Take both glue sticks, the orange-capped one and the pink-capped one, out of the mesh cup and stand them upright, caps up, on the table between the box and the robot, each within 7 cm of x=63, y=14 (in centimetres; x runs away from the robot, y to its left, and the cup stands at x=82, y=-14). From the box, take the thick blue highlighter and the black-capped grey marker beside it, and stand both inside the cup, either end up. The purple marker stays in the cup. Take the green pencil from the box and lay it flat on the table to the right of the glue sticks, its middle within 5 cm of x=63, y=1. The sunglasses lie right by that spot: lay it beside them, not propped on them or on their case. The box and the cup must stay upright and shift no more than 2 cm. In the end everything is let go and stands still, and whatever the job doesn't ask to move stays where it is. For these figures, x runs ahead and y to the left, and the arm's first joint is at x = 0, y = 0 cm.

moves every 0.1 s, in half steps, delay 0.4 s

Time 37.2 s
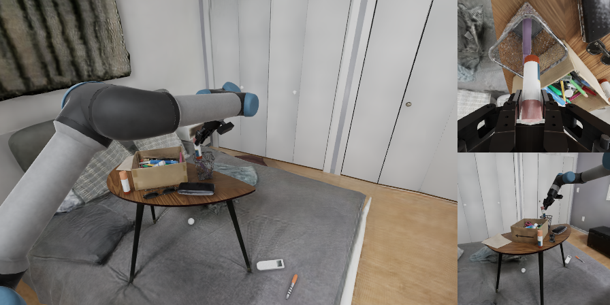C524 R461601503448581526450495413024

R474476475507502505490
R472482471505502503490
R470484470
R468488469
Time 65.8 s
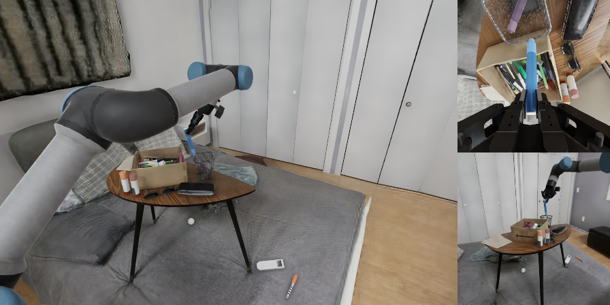C524 R452587495444582506492502400011

R507500500
R504500501
hold
hold
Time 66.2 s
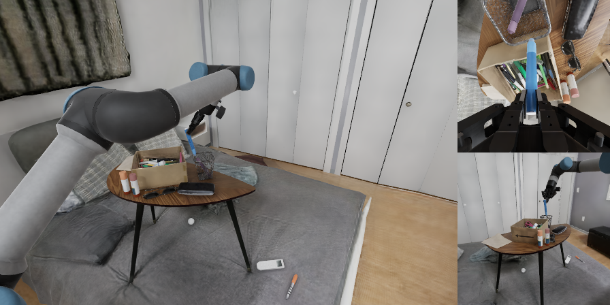C524 R453587495443582507491502400011

hold
hold
R500512500
R504522501
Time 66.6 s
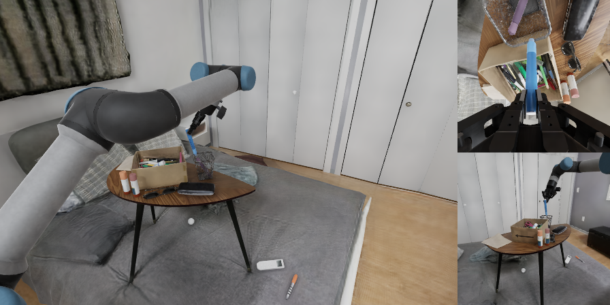C524 R454587495442581507491503400011

R506534502
R509542501
R507538500
R508540498
R508542498
R511546498
R513550499
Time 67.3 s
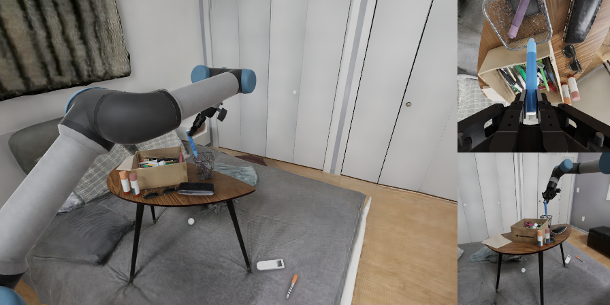C524 R454590495442581507491503400011

R513552499
R513552499
R513554499
R508542498
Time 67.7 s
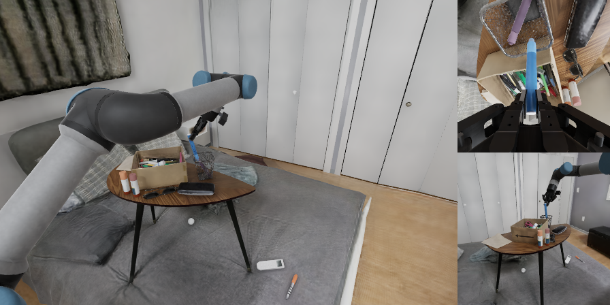C524 R455594495442581507491503400011

R509542497
R509540497
R511540498
R511540498
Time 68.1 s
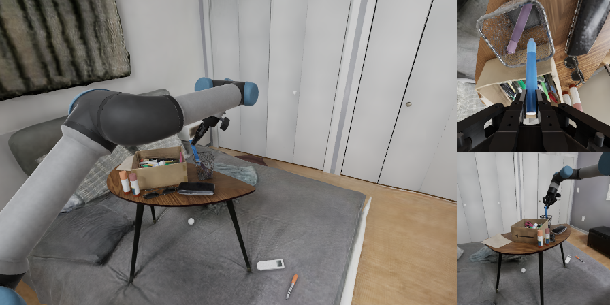C524 R457600496442581508491503400011

R508540498
R508536498
R508534498
R506528499
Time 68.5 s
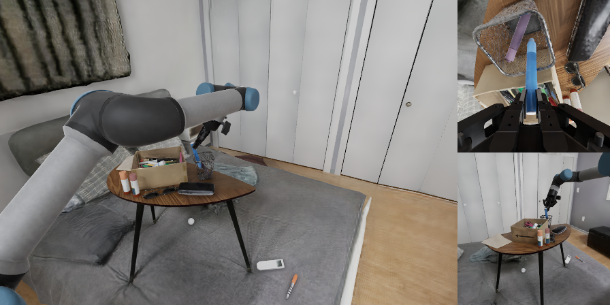C524 R458604495442581508491503400011

R506526499
R504524498
R504522498
R504522498
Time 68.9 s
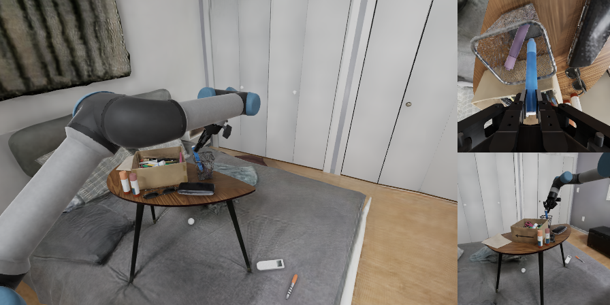C524 R459608496442581508491503400011

R504520498
R504520498
R504518498
R504518498
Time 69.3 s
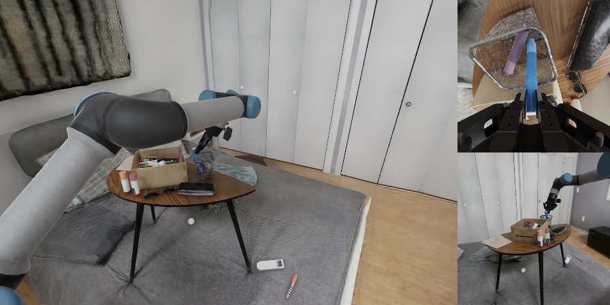C524 R459610496442581508491503400011

R504516498
R504514498
R504514498
R502514497
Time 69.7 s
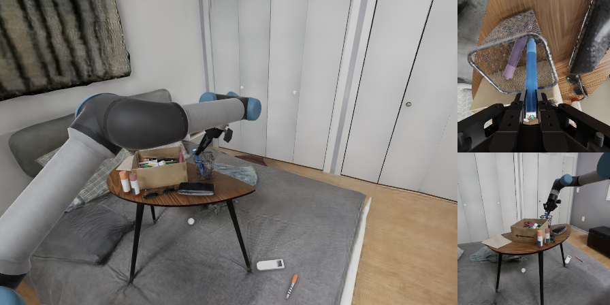C524 R460612496442581508491503400011

R502512497
R501512498
R501510498
R501510498
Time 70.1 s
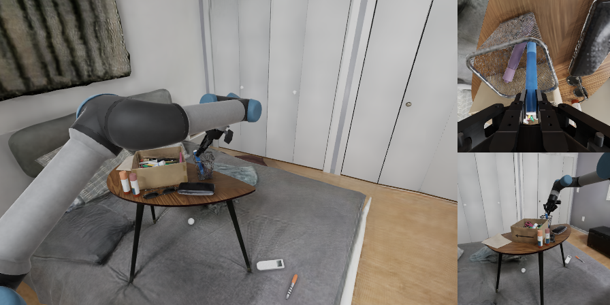C524 R460614496442581507491503400011

R501510498
R501510498
R501510498
R501508498
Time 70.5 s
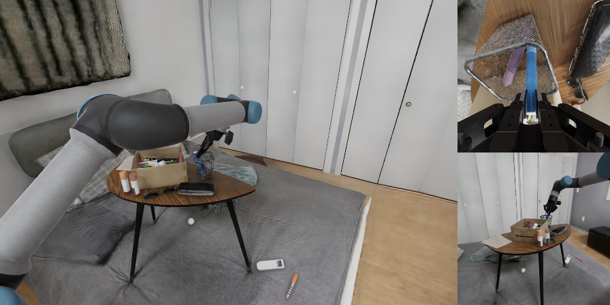C524 R461615496442581507491503400011

R501506498
hold
hold
hold
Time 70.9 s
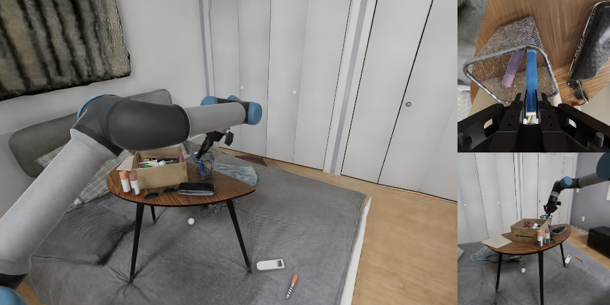C524 R461616496442581507491503400011

R500500500499500502514
R500500500499500502514
R500500500499500502514
R500500500499500502514
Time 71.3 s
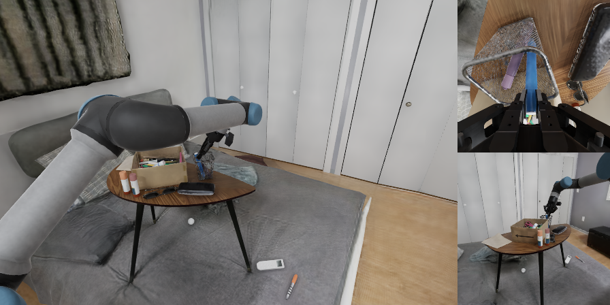C524 R461616495442581507491503400011

R500500500500500500512
hold
hold
hold
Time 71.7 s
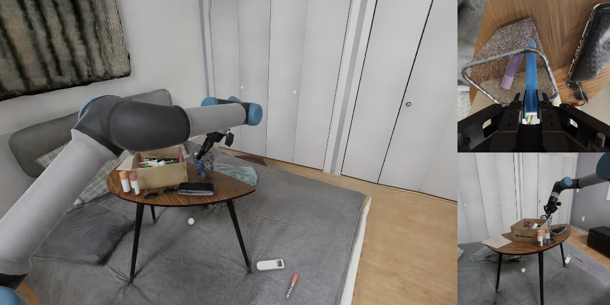C524 R461617495442581507491502400019

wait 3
R498496499
R504484501
R510474500
R516464499
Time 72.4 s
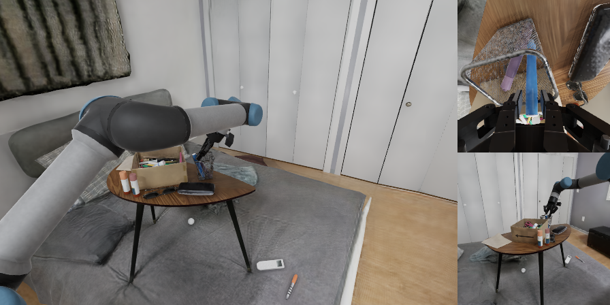C524 R461617495442581507491502400025

R518462498
R518458498
R518458498
R518456498
R517456497
R514466497
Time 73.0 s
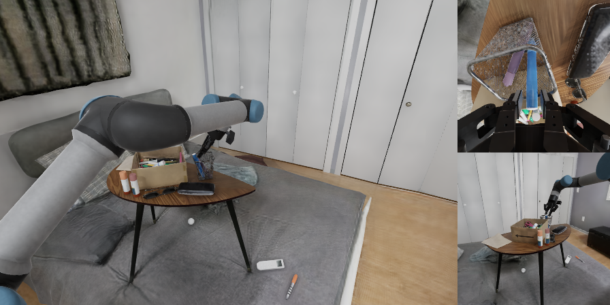C524 R462613495442581507491502400025

R512466494501496491500
R510468490504492483500
R507474490504492483500
R503474485506488473500
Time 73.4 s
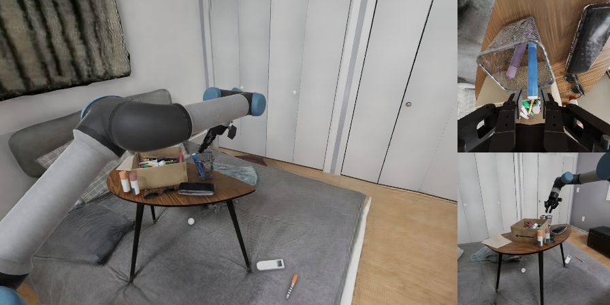C524 R464607495442581507491503400025

R498476479510484464500
R495478475513480453500
R492476473516478445500
R492476470515476443500
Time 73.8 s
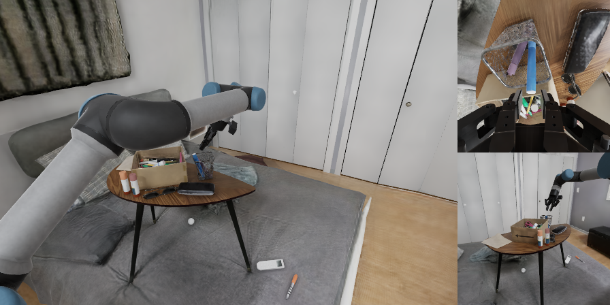C524 R466604494446584507493504400025

R492474470516476441500
R492474470516476441500
R492474470516476441500
R491478474513480449500
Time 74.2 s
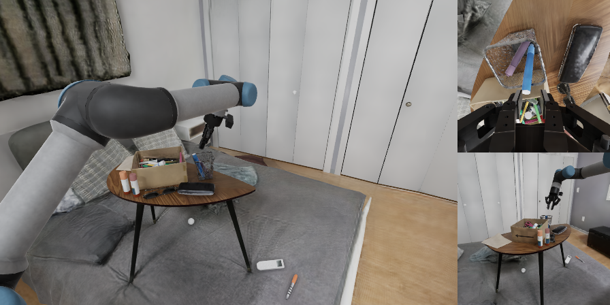C524 R466601491461592508502510400025

R493480478512482457500
R493486485509488470500
R494490491505492482500
R495494497502496489500
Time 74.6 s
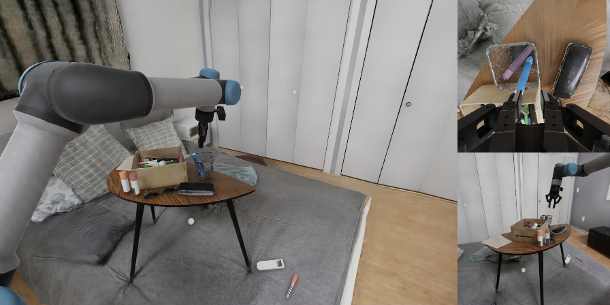C524 R465598488483598512514514402025

R497498498501498496500
hold
hold
hold
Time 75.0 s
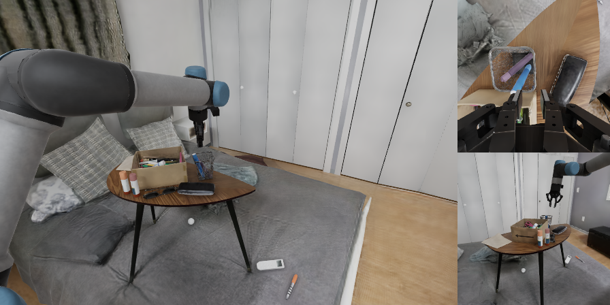C524 R465597486496599516522516404025

R482508512499496494500
R442530538500490483500
R381558574501484467500
R312588608504476452500
R332578593503480456500
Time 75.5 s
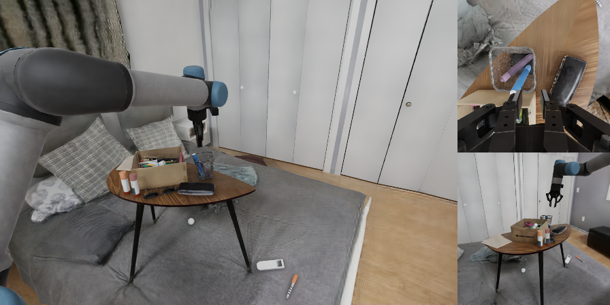C524 R464596485498599516523516404025

R281588604509478448500
R241590601517478444500
R284574578514482454500
R259570568520482453500
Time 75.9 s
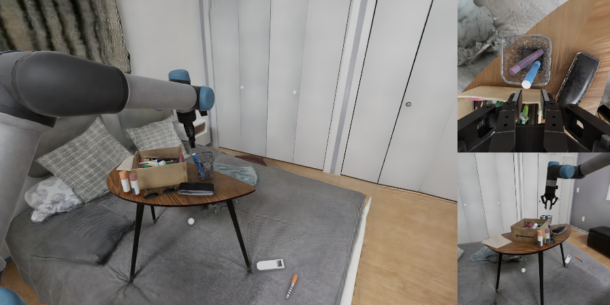C524 R453601493508598516531513406025

R267562549521484459500
R299552534519488465500
R354538521514492476500
R409528513509496487500
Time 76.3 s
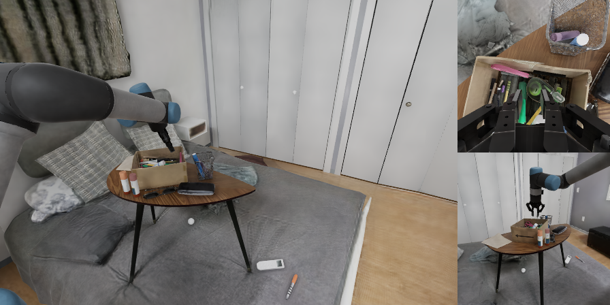C524 R426610505528593523542510410025

R452520506505498493500
R477516501
R490514500
R496512499
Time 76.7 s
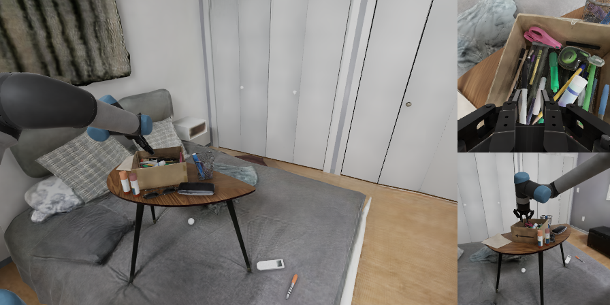C524 R402615510540586532549510413025

R500512500
R502508501
R503506499
hold
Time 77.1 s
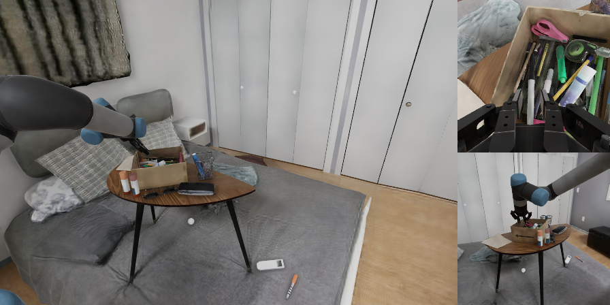C524 R397616510541584534550510414025

hold
hold
hold
hold
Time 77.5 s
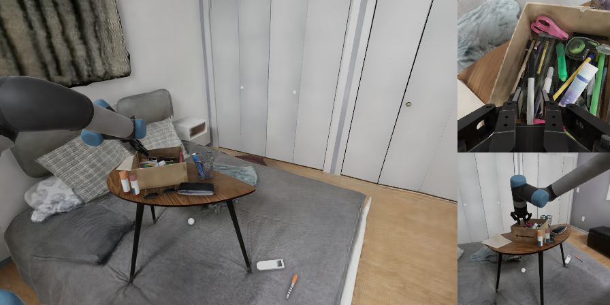C524 R397618510541585534550510414025

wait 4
R499496502
R502504504500500500493
R506510509500500500493
R508516513500502500493
R510522514
R509524516
R510524514
R508520513
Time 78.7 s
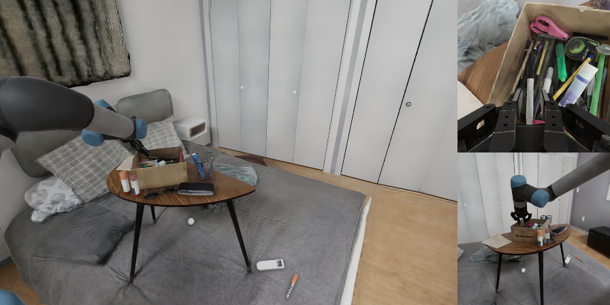C524 R398618510541585534549510414023

R508520510
R506520509
R504520508
R504520508
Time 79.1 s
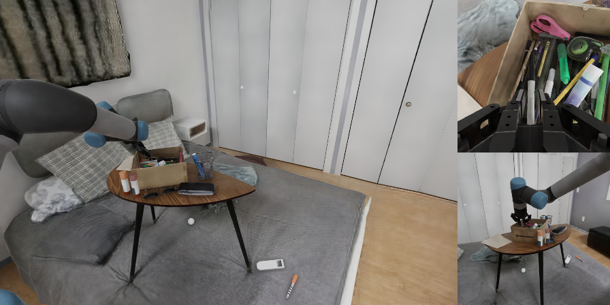C524 R399620512541585533549510413018

R503518507
R504516505
R504516505
R504514505
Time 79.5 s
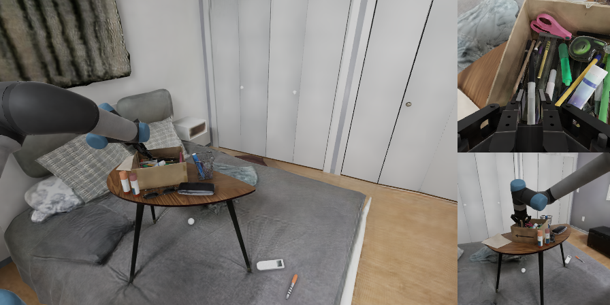C524 R400622512541585533549510413018

R502514504
R502514504
R502512504
R502512504
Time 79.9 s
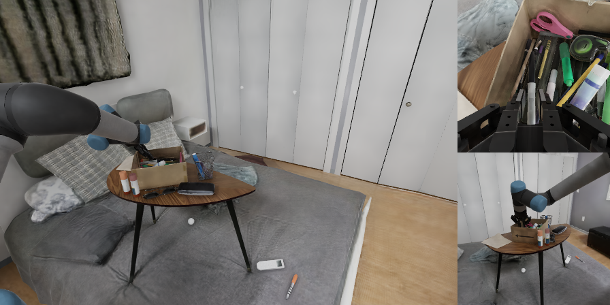C524 R400624513541585533549510413018

R502512504
R502512504
R502514504
R502514504
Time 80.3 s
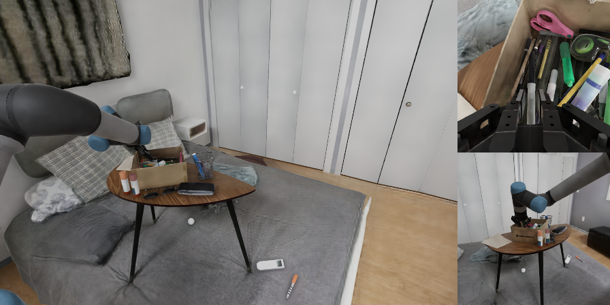C524 R400625513541585533549510413018

R502512504
R502512504
R501512503
R501510503
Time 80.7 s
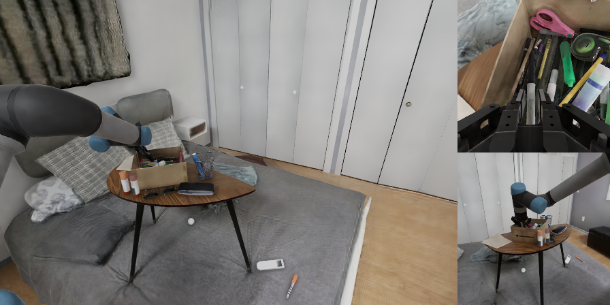C524 R401626513541585533549510413018

R501508503
R501506503
R501506503
R501506503
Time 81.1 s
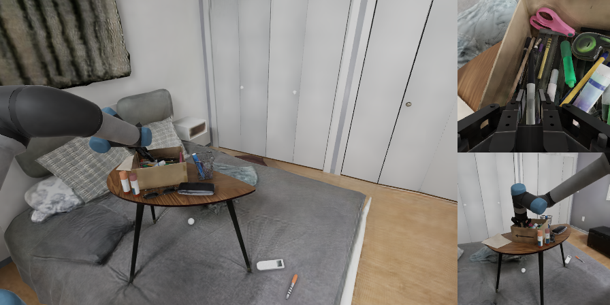C524 R401627514541585533549510413018

R499504502
hold
hold
R500502500500502500482
R499502497500502500482
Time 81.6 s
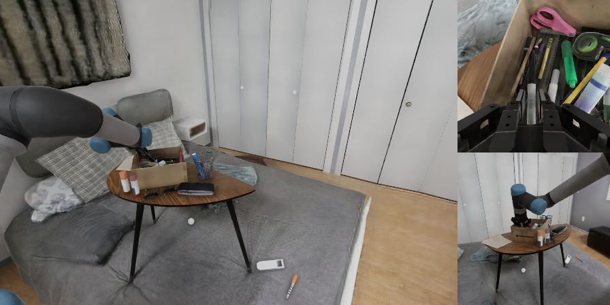C524 R401627514541585533549510413018

R499502497500502500482
hold
R498500499500500500491
R498500499500500500493
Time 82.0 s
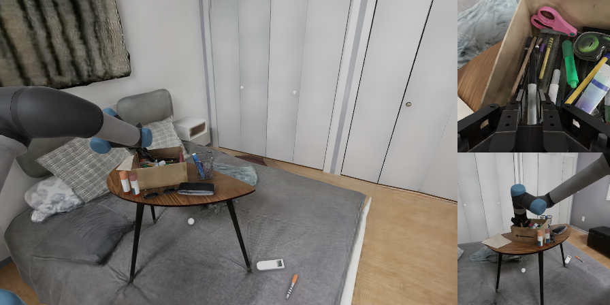C524 R401628514541585533549510413018

R498500499500500500493
R498500499500500500493
hold
hold
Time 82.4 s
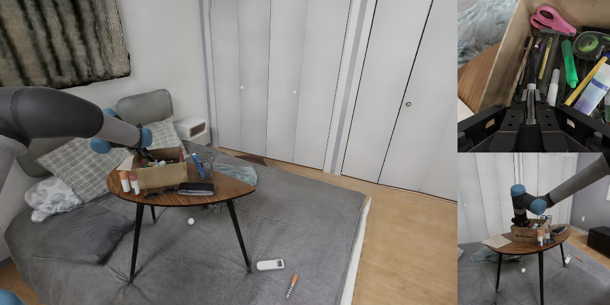C524 R401628514542585533548510413007

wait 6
R500486500
R500474500
R498462499
R499458502
R501450503
R499444504
R501440506
R501436506
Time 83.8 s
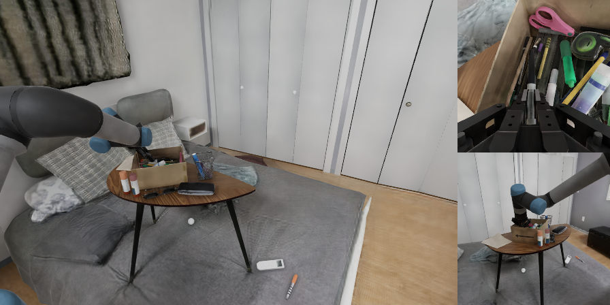C524 R401627513542585532548510413007

R501440506
R507440505504504505493
R512442503504506508493
R518442502506510512493
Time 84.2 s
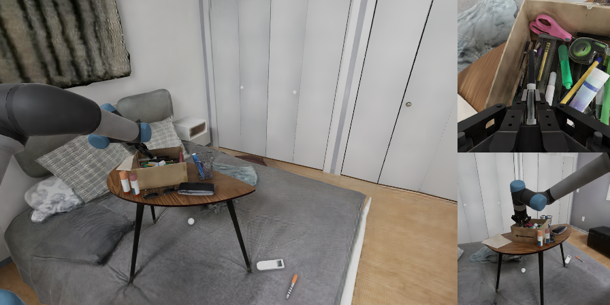C524 R401622513542585532548509413007

R520446502506510512493
R528450502506512516493
R533452501506514519493
R538454502507516522493
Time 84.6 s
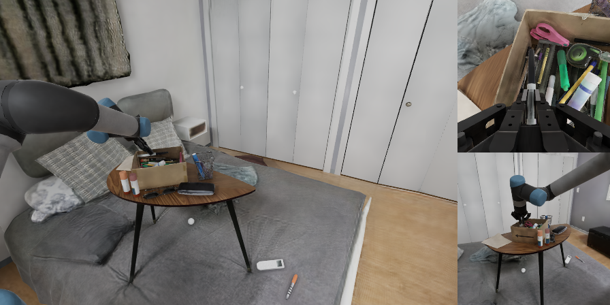C524 R401617513541586532547510412007

R539456500507518522493
R542458499506520523493
R543458501507520525493
R544458499507522525493
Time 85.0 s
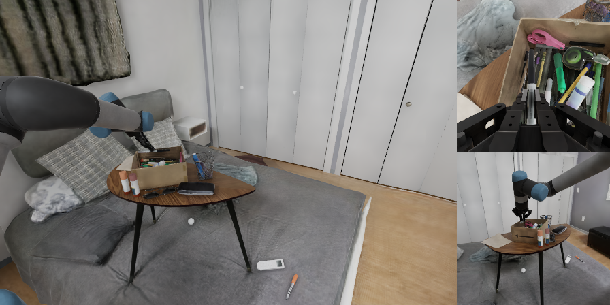C524 R404613513537587531542514410007

R544460499507520525493
R544460499507520525493
R546460500507520525493
R546460500508522527493
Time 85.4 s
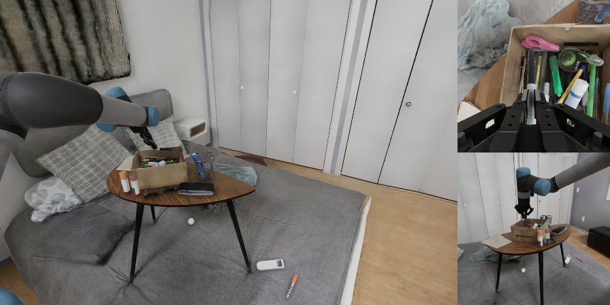C524 R408610512531590530533519408007

R546460500507522525493
R546460500509522526493
R546460500509522526493
R547460498508522527493
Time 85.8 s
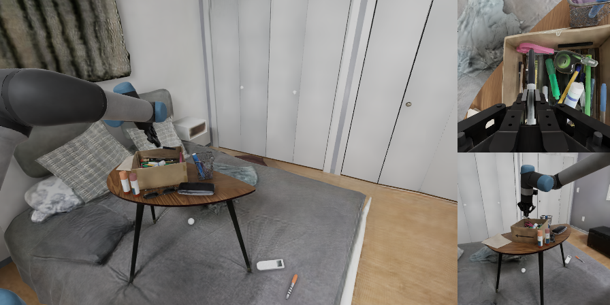C524 R413607512524592529523524406007

R544462499507520525493
R544464499507520525493
R546464500507522525493
R547464498508522527493
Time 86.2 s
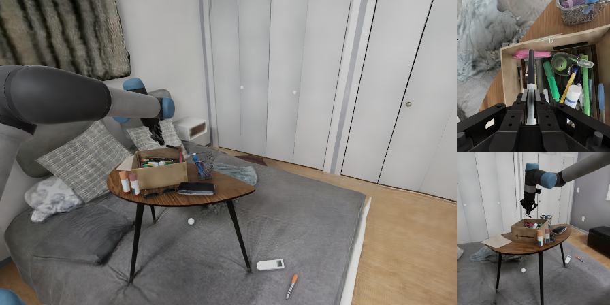C524 R417604511517594530512528405007

R544466499507520525493
R544466499507520525493
R547468498506522526493
R549468500508522527493
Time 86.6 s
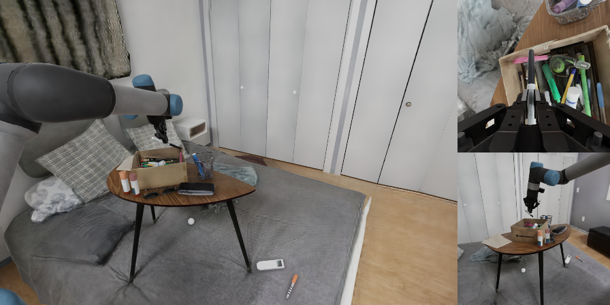C524 R422602511509595530501530405007

R544470499507520525493
R546470500507520525493
R547470498507522525493
R548472497508522527493
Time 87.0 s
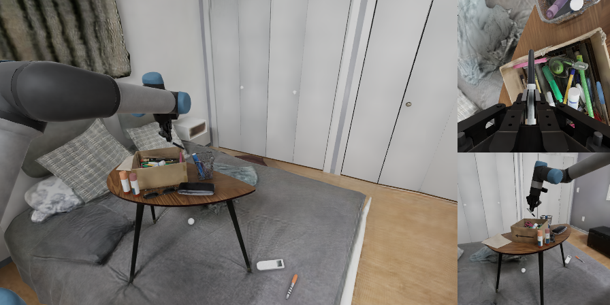C524 R427600510502595532489532406007

R544472499507520525493
R544474499507522525493
R546476497507522525493
R548478497508524527493
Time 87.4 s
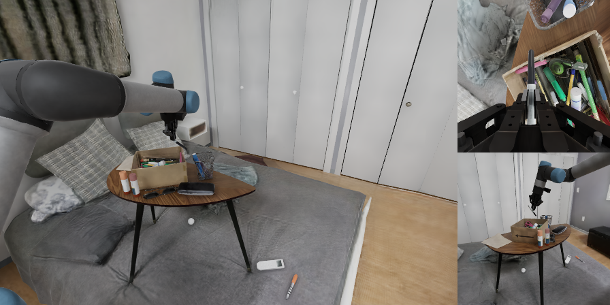C524 R432598510494594534478532408007

R544480496506520523493
R544482496507520525493
R547482496507520525493
R547482496506522526493
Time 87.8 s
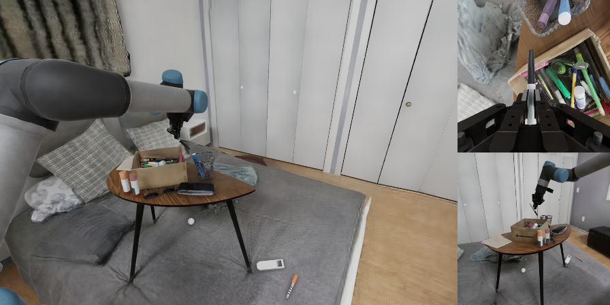C524 R436596510488592537466531411007

R544484496506520523493
R543484498507520522493
R540484498507518522493
R538486497507518522493
